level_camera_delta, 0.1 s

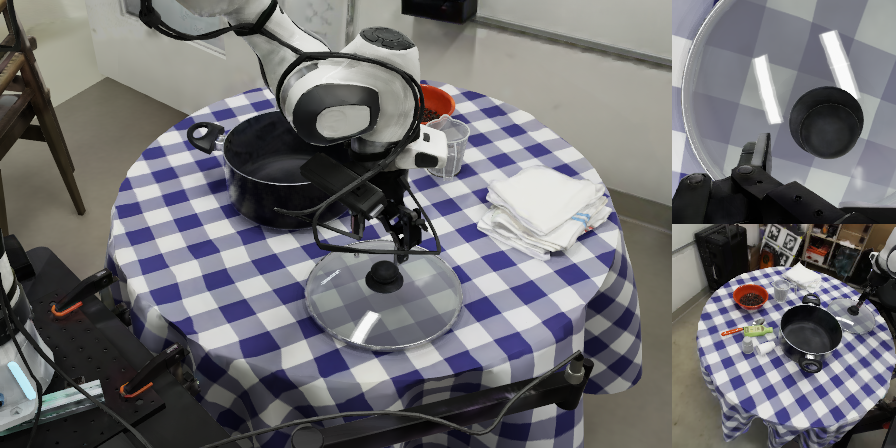R 62 782 918, -1 100 -1, -65 0 76, 84. Camera 884, 0 62 78, 100 0 0

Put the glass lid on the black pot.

R511497505502500499500
